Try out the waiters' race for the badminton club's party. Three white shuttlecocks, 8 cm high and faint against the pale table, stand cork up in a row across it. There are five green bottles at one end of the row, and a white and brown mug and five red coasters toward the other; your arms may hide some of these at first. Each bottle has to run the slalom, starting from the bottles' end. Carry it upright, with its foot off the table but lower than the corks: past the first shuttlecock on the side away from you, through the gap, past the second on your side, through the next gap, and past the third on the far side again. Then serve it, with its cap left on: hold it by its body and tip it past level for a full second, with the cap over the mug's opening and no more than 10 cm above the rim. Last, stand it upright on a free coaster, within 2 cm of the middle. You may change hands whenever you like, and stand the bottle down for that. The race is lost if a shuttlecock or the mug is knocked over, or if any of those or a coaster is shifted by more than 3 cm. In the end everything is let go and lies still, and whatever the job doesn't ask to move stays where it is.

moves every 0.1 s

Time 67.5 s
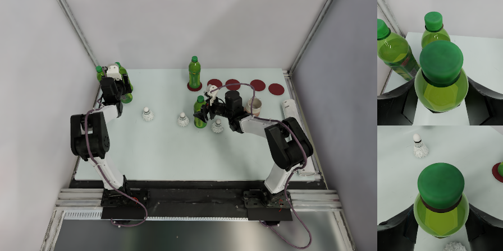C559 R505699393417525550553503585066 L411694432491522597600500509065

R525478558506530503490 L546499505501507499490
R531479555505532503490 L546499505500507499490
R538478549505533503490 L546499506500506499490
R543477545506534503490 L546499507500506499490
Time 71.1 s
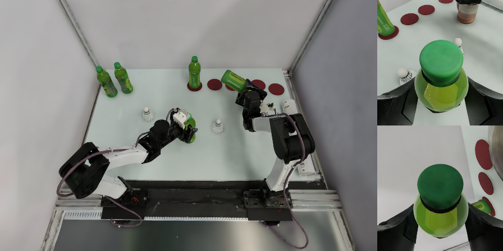C559 R566695421526524594465593486066 L498698370570521568570500428065

R503490501504503502490 L505521504
R503492500503503501490 L504524502
R503495500502502500490 L503523500
R502496500 L503519500
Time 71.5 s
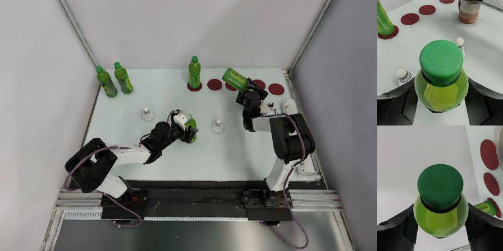C559 R567693421528521594464593490066 L499701371570520569570500429065

R501498500498499489490 L503513500
R499499500494496479490 L503512500
R499499500489492459490 L502513499
R499498500484488443490 L502515499497500501490
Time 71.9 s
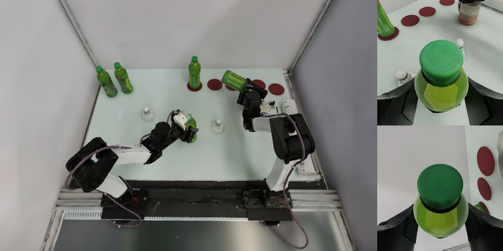C559 R567695421529521593482597484066 L499701371570518569570500429065

R499495500480485430490 L501514499497500502490
R500490501479484422490 L501512499
R500484502480483424490 L500506499
R500483502481484427490
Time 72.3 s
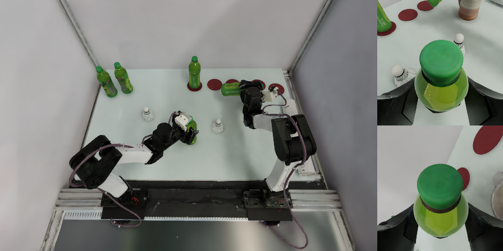C559 R567696422530521593545583466066 L499704371570521569570499429065

R494485510486485442490
R484486518489484456490
R476485527493482467490
R470491534493480472490
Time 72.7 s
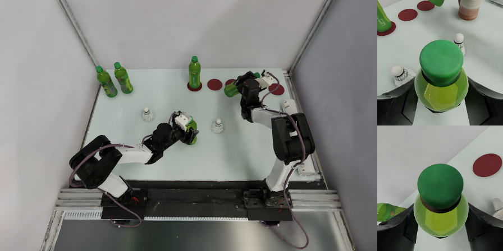C559 R565689427526517595577556469066 L499704371570521569570499429065

R465500534492479474490
R463504533491478475490
R461502533493477476490
R461498533494477476490
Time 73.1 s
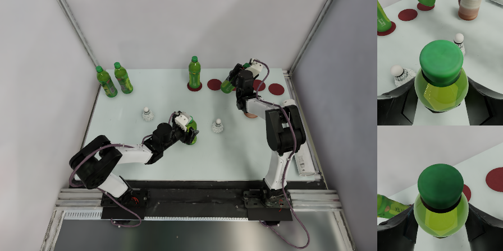C559 R557690437515518597589540478066 L499704371570521569570499429065

R462496534496477476490
R461497533497477476490
R461498532497477476490
R461500531498476475490
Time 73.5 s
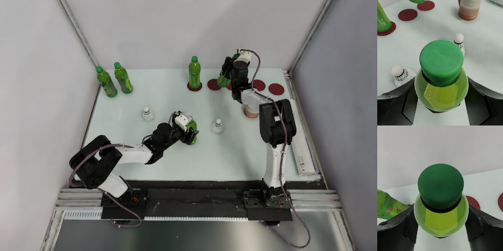C559 R549688449502517599597523494066 L499704371570521569570499429065

R461501531498477477490
R461503530499477479490
R464511527499479484490
R468518522498481488490
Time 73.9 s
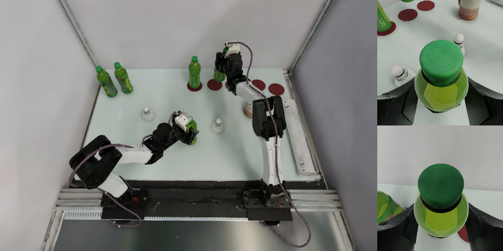C559 R539689461487517598599506512066 L499704371570521569570499429065

R475518513497485491490
R482521506497489493490
R487517501498492495490
R490511501500493496490
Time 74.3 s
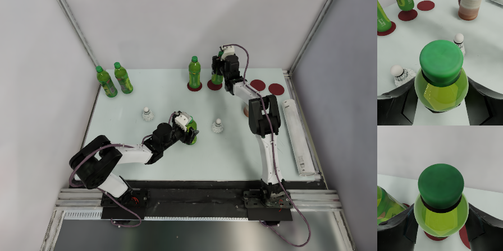C559 R536697464481521596598503519066 L499704371570521569570499429065

R491505501501494497490
R491506501501494497490
R492505500502495497490
R492506500502495497490
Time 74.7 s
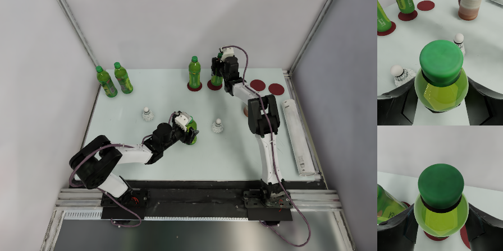C559 R536699464480522596598503520066 L499704371570521569570499429065

R493504500502495497490
R493507499501495497490
R493511499501495497490
R493514498500495497490
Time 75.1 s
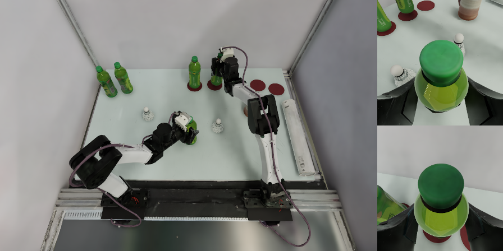C559 R536700464480520596598503520066 L499704371570521569570499429065

R493513498500495497490
R493511498500495497490
R493506498500496497490
R493503499501496497490
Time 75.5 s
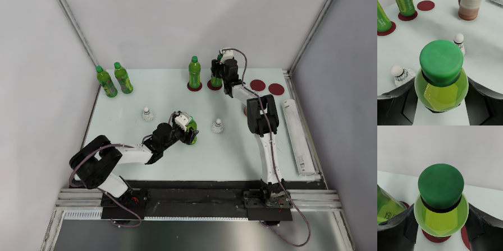C559 R536702464480521596598503520066 L499704371570521569570499429065

R493502499501496497490
R493502498501495497490
R493503498500496497490
R495503498500497498490
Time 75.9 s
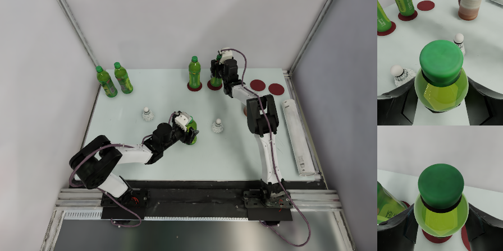C559 R534702464478520595597501522066 L499704371570521569570499429065

R497503499
R499502500
hold
hold
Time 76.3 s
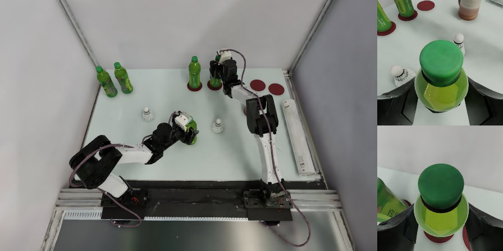C559 R533703464476520595597500524066 L499704371570521569570499429065

hold
R502500500
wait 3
R501500500499500500521 L500500500500500500521
R501500500499500500521 L500500500500500500521
R500500500499500500521 L500500500500500500521
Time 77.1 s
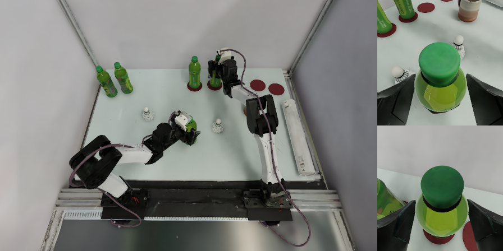C559 R533702464476519595597500524085 L500703371570519569570499429084

R500503499 L499502499
R500505498 L499505499
R501505498 L499505499
R501505498 L499505499
R502501492 L493502493
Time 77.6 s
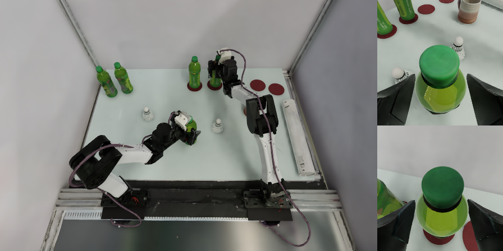C559 R533702464476519595597500524086 L500703371570519569570499429085

R504495486 L488499487
R507485476 L480494478
R510474467 L474490473
R509462462502499501500 L468493473497498502500
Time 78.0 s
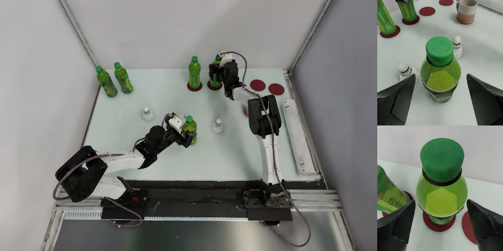C559 R535703458477524594597500524086 L494697365570516569570499429085

R508455461504498502500 L465498474496496503500
R504463458504494501500 L460507480495493504500
R500474456503490501500 L455515486493490505500
R496485454503486501500 L451520498492485506500
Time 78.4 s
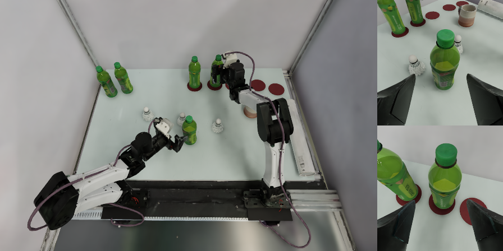C559 R536694445472524593596501529086 L483692359567513573573500432085

R493490454503484500500 L450520507492481505500
R491491454504482500500 L454521517492478505500
R491489454505481500500 L457522524491476504500
R491488454506481500500 L461520531492474503500
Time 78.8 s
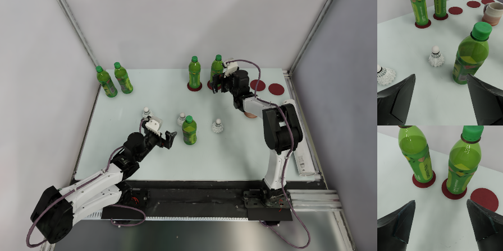C559 R532695431457525587590502544086 L470693364551516584585500448085

R491488454506480500500 L464516536493473502500
R492490454506480500500 L467509541496472501500
R492493453505480500500 L470496546500471499500
R492495452504480500500 L471486549503471497500
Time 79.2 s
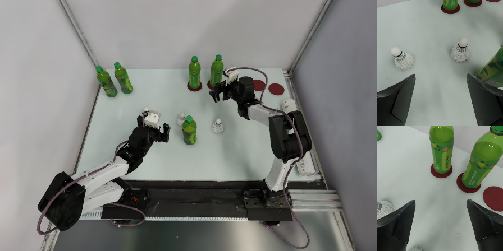C559 R529694417442524578581502559086 L462700374528526592595502470085

R491497452504480500500 L472483550505470496500
R491497451504479500500 L471484549505470496500
R492499451504479500500 L471487548504470497500
R492500450504479500500 L470489548504470497500
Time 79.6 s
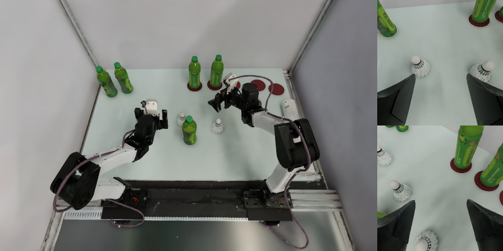C559 R526693404429523566568502573086 L455698387504525597600502495085

R492501450503479500500 L469490547504470497500
R491502449503479500500 L469492546504470497500
R491503449503479500500 L469494544503470498500
R491507447501479499500 L469495544503470498500
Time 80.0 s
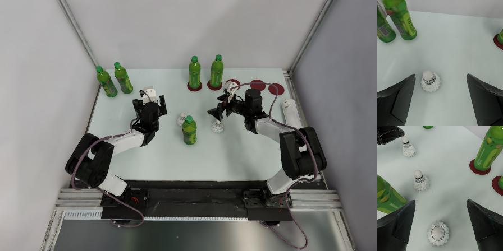C559 R523692391418520553554500584086 L449696401479522595598501521085

R490509446500479499500 L468497542502470498500
R488512445499478499500 L467501540500469499500
R487514443498478499500 L466505538498469500500
R483517443497478498500 L466508536497470500500
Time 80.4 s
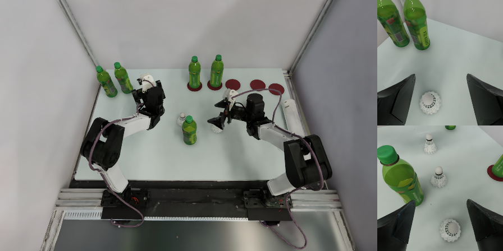C559 R519692379410519538539497592086 L442693416456519588589497546085

R480518443497478498500 L466510534496470501500
R481518452497482498500 L465512532495470501500
R483519461496485499500 L465513531495470501500
R490517473496491499500 L465515529494471501500
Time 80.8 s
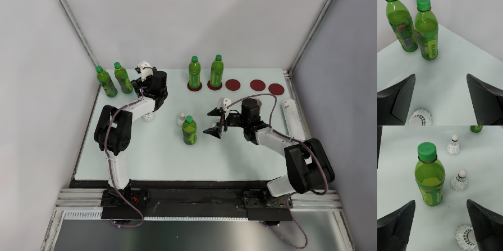C559 R513693368405519523523497597086 L436691429436520574574494567085

R496515482496494499500 L465517525494473502500
R500513488497497499500 L471519514493479503500
R501512490497497499500 L473520508492482503500
R501512490497497499500 L476519504492484503500
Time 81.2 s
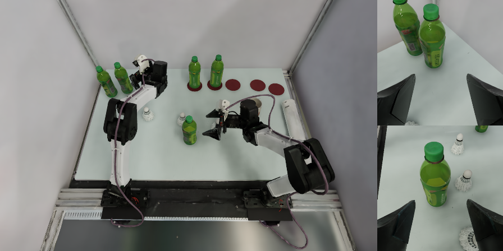C559 R512694366404519521521497598086 L430693437424521562562494578085

R501512490497498499500 L478515507494486503500
R501511492497498499500 L478516504494487503500
R500507495 L480518500493489503500
R499502498 L482517499493491503500
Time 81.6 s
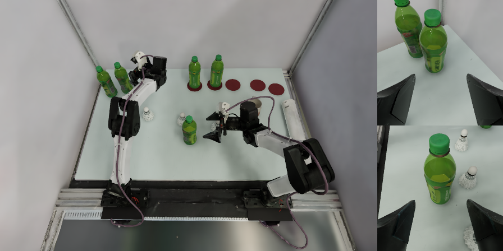C559 R512696364404520519520499598086 L426693442419522554554493584085

L484516499494492504500
L484515499494492504500
L484515500495492504500
L484514501495492503500
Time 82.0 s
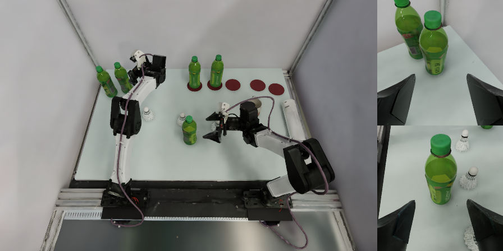C559 R512696364404520519519499598086 L424694444417522551551494586085

L485514498494493504500
L487513496494494504500
L489514494494495504500
L491513494495496504500
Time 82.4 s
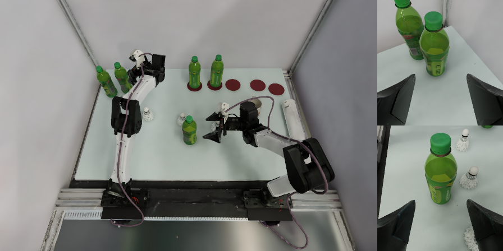C559 R512697364404520519519500598086 L423694444416523550550495586085

L491512495496496503500
L491512495496496503500
L492512495496496503500
L494511496496497503500
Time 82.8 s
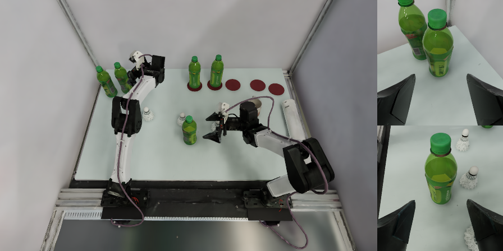C559 R512697364404520519519500598086 L421697443415522547548498588085

L497505498498498502500
L500498500
L501493501
L501493501
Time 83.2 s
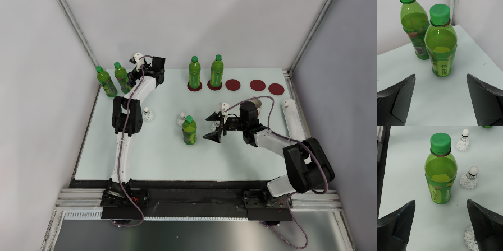C559 R512697364404520519519500598086 L420698443413522545546500589085

L501496501
L501498500
L502498500
L501498500
L501498500
L501498500
L501498500
R495503505501503499500 L497502506500502498500
R489506510501505498500 L492506511500504497500
R478509513501505498500 L481509516500504497500
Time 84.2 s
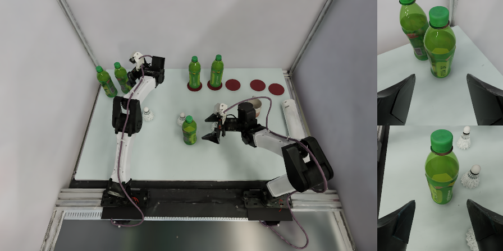C559 R510699363404523519519501598086 L420697444414522546547498588085

R470508516502505500500 L471513521499504497500
R466501518504504502500 L465516521498504498500
R467494519506504504500 L467519521498504499500
R472488519507504505500 L476522519497504500500
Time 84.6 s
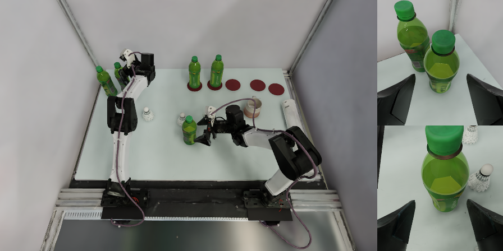C559 R501706364405526518519504598086 L409697449414522545545495589085

R476486518507503505500 L484525517496505500500
R480486516507503505500 L489524515495505500500
R483486514506502505500 L491519514496504500500
R485486512505502505500 L490514512497503500500
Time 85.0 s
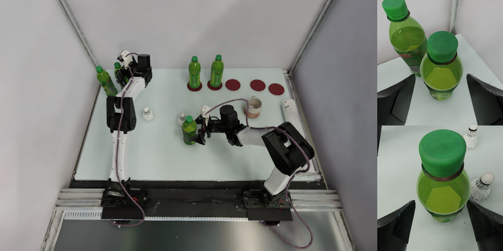C559 R496707366405526518519503598086 L405701451414522546546497589085

R486486510505501505500 L490510511
R487485509505501505500 L490510509499502500500
R487486508505500505500 L491510509
R487486508505500505500 L491510509499501500500
